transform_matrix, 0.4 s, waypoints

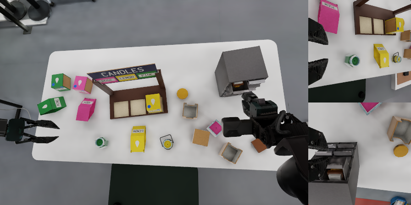R 488 -419 175, 57 7 -82, 81 11 57, 13. L 348 317 157, 2 -64 -77, -100 -4 0, 30. Camera 305 -201 861, 24 16 -96, 4 -99 -15
right matrix: -0.132 0.814 0.566 0.488 0.991 0.109 0.074 -0.419 -0.001 0.571 -0.821 0.175; gripper: 0.013
left matrix: 0.031 -0.999 0.024 0.348 -0.765 -0.039 -0.643 0.317 0.644 0.002 -0.765 0.157; gripper: 0.030

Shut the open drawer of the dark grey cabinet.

right matrix: -0.135 0.810 0.570 0.509 0.991 0.111 0.077 -0.415 -0.001 0.575 -0.818 0.177; gripper: 0.012
left matrix: 0.032 -0.999 0.023 0.347 -0.765 -0.039 -0.643 0.318 0.643 0.003 -0.766 0.157
